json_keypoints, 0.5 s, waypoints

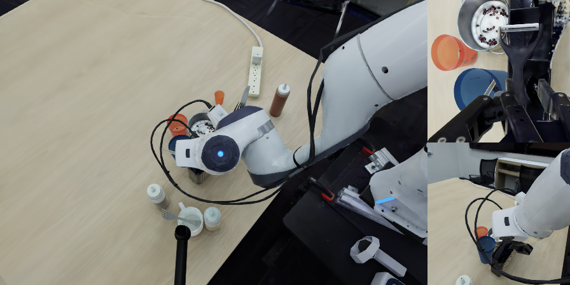R 479 365 159, 38 -22 -90, -93 -8 -37, 33. Camera 211 593 921, 32 -32 -89, -69 -72 0
{"arm": {"points": [433.3, 390.9, 267.3, 503.3, 366.8, 169.2, 454.4, 362.5, 149.7]}}

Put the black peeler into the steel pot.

{"arm": {"points": [450.5, 384.4, 231.2, 520.7, 361.2, 133.0, 471.9, 357.0, 113.4]}}
